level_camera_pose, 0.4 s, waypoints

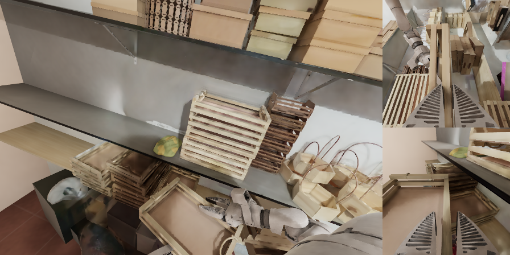R 186 598 444, -68 54 50, 59 -1 81, 48. L 48 633 272, 83 -3 56, 2 100 3, 20. Base. Head -29 31. Camera 925, 9 46 88, 98 -20 0
R546650361432554550559499581048 L512658318583497556502600503020 B500500500 E500500

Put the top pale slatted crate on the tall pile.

R568636349439560552565500576048 L508658319583497555502600503000
